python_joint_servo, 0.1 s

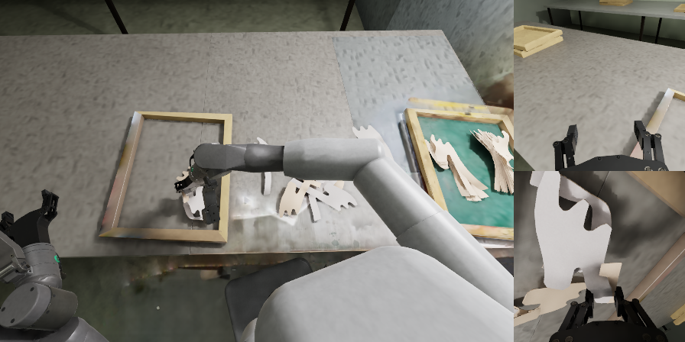R joints 80 -5 -99 -57 -33 -25 38, 485 204 75, 23 48 -85, -24 87 42, 25. L joints 5 25 -36 -131 -41 61 16, 440 492 298, 90 36 -25, 37 -93 0, 72. Camera 131 74 791, 43 -14 -89, -31 -95 0
right.servo_j([1.398, -0.089, -1.720, -0.999, -0.578, -0.438, 0.662])
right.gripper.move(0.025)
left.servo_j([0.079, 0.431, -0.635, -2.292, -0.711, 1.068, 0.275])
left.gripper.move(0.072)

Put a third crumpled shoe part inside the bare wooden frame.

right.servo_j([1.380, -0.097, -1.731, -0.982, -0.594, -0.435, 0.642])
right.gripper.move(0.042)
